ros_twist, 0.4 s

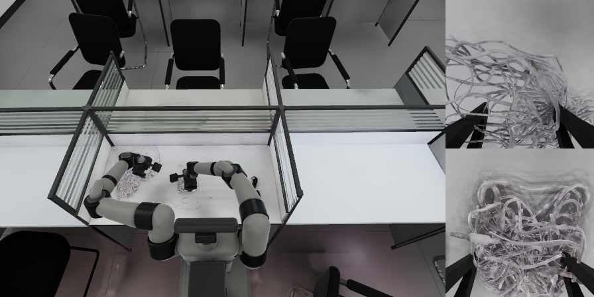R 408 136 21, -4 17 -98, 98 17 -1, 77. L 446 369 107, 0 0 -100, -97 26 0, 62. Camera -199 -37 1302, 55 -2 -83, -2 -100 1

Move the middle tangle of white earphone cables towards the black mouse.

right_twist: {linear: {x: 0.004, y: -0.004, z: 0.004}, angular: {x: 0.01, y: 0.00, z: 0.00}}
right_gripper: {position: 0.090}
left_twist: {linear: {x: 0.000, y: 0.000, z: 0.000}, angular: {x: 0.00, y: 0.00, z: 0.00}}
left_gripper: {position: 0.057}
